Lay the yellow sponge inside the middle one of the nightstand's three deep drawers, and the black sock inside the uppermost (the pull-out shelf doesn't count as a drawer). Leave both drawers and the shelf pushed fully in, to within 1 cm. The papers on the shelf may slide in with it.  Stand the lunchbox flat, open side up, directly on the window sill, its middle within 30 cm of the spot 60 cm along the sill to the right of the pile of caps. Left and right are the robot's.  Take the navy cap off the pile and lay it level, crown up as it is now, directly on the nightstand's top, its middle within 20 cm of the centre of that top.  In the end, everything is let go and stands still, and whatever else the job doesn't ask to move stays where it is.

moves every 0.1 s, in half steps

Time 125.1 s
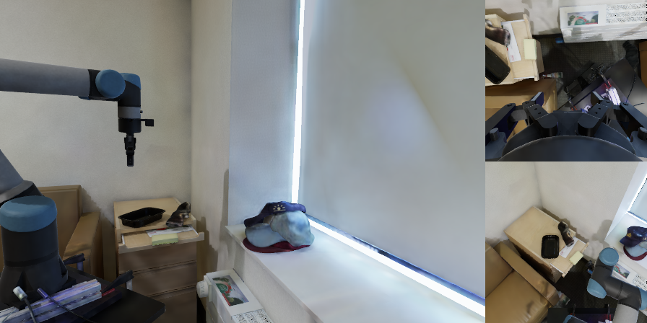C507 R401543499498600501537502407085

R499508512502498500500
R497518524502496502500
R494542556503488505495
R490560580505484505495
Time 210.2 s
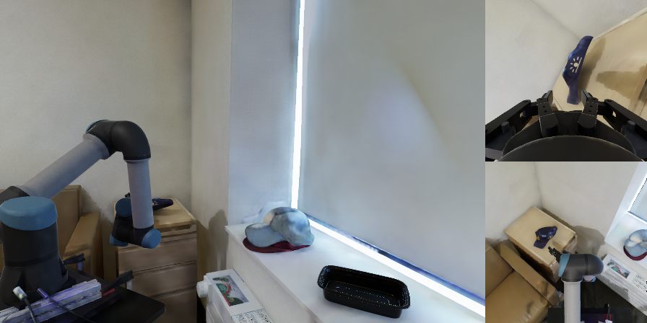C507 R370609597481526595556582488053

hold
hold
hold
hold
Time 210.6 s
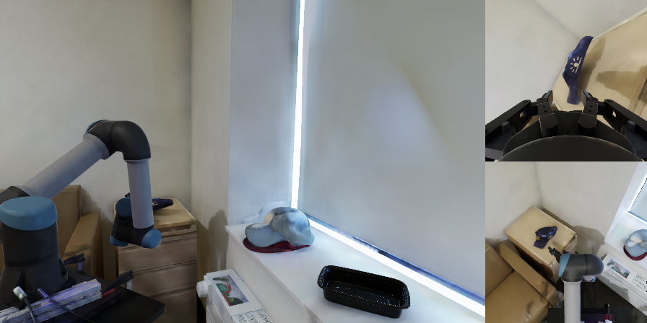C507 R370609597481526595556582488053

hold
hold
hold
hold
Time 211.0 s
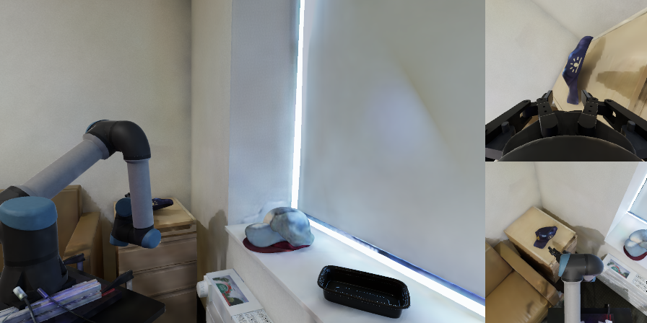C507 R370609597481526595556582488053

done
